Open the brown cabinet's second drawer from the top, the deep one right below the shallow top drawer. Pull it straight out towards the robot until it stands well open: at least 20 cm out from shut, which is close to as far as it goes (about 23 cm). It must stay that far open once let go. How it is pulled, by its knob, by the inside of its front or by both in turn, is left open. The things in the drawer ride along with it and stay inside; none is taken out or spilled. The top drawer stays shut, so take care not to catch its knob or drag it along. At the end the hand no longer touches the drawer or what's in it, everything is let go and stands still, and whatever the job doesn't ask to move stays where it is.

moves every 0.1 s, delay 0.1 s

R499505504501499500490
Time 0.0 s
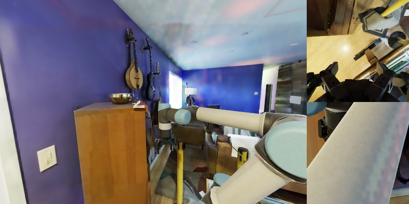C506 R516602411501600500590499544085

R499509507502497501490
R499514510502496501490
R499514510502496501500
R499515510502496501500
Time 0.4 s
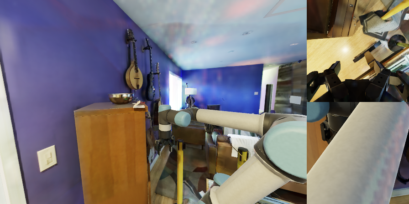C506 R515604414500600503588499547075

R500511507502497500500
R500512507502496500490
R499513507502496501490
R499516509503494501490
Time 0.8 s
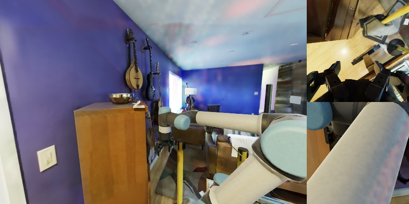C506 R515608417498600506586498551070

R499515509503494501500
R499515510503494501500
R499516509503494501500
R500512506502496501500
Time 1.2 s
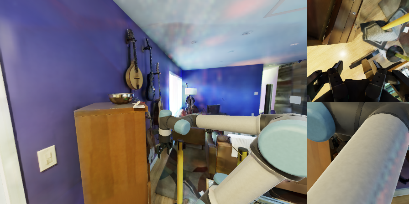C506 R514613421496599510582498557065

R500512506502496501490
R500513507502495501490
R499516509504493501490
R499516509504493501500
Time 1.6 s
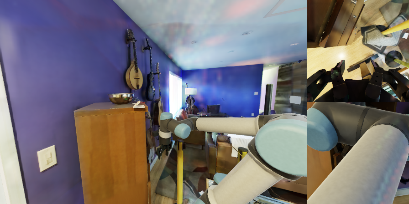C506 R513616424493599514578497562055

R499516509504493502500
R500512507502495501500
R499512506502495501490
R499513507503494501490
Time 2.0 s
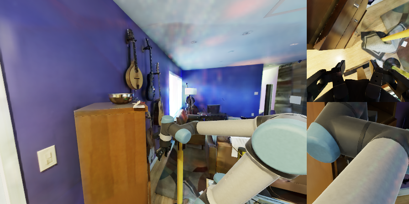C506 R512621427490598518573495568055

R499516509504492502490
R499516509504492502500
R499514508504493501500
R498515508504493501489
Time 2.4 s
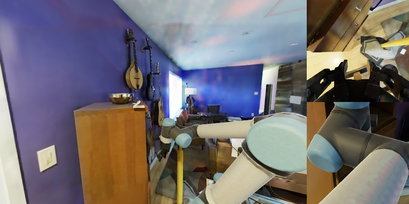C506 R512625431486596522567493574045

R498515508504493501489
R498516509504492502490
R499516509504492502500
R499514507503494502500
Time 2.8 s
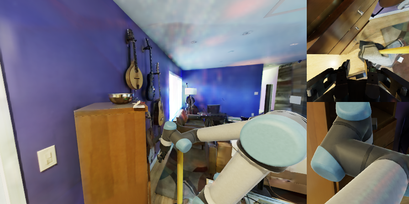C506 R510629434481595526560490579034

R499514506503494501500
R498514507504493501500
R498516508505491502500
R498516508505491502500
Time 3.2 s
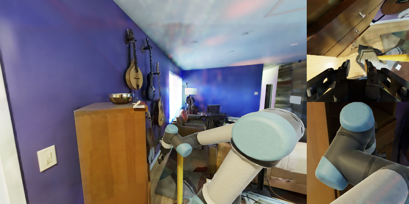C506 R509633437477593530553487584034

R499512505503494501500
R498512506503494501500
R498513506503493502500
R498516508505491502500
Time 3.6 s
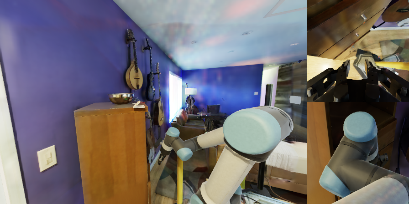C506 R508637440472590533546483587034

R498516508505491502500
R499512505503494501500
R498512505503494501500
R498512505503493502500
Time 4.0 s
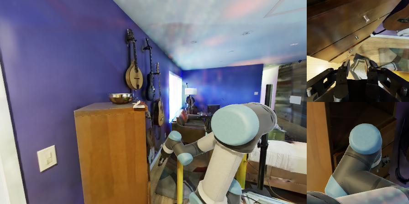C506 R507641443466587535538479590034

R497516508505491502500
R497515507505491502500
R496516507505491502500
R496515507505491502500
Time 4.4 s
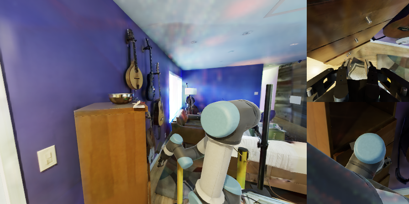C506 R506645447460584537529473592034

R496516507505491502500
R497514507505491502500
R497515506504491502500
R496514507504491502500
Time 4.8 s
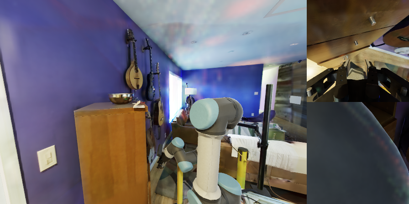C506 R504650450453580537519468593034

R495515506505490502500
R496514506505491503500
R496514505505491503500
R495514506505491502500
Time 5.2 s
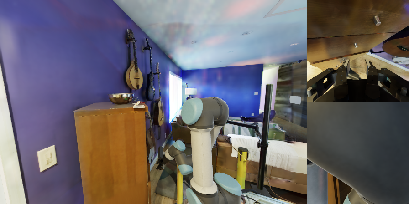C506 R502654453446576537509461592034

R494514506505490502500
R495513505504492502500
R494512505505492502500
R493512506505491502500
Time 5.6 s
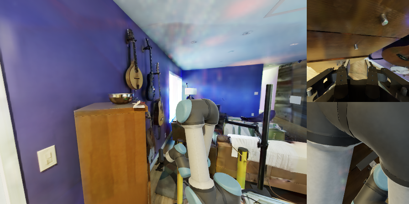C506 R500658455440572535500456590034

R492512506506490503500
R493511506505491503500
R493510504504492502500
R493509504504493501500
